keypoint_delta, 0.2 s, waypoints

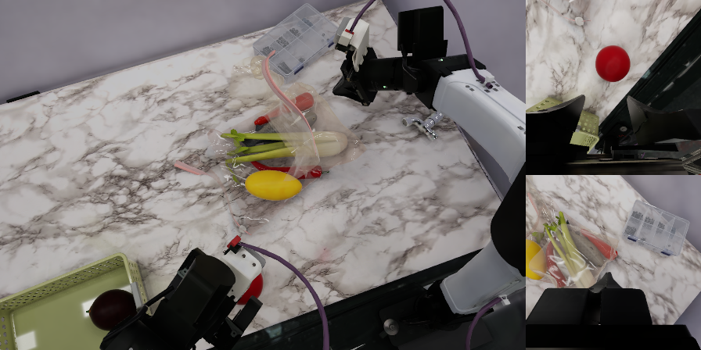R 151 608 402, -72 58 37, 43 -4 90, 0. L -93 637 -17, 25 91 33, 78 0 -62, 88. Camera 743, -1 95 33, 100 1 0

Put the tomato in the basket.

R496504495498502490498504491 L518506500508494525488492511
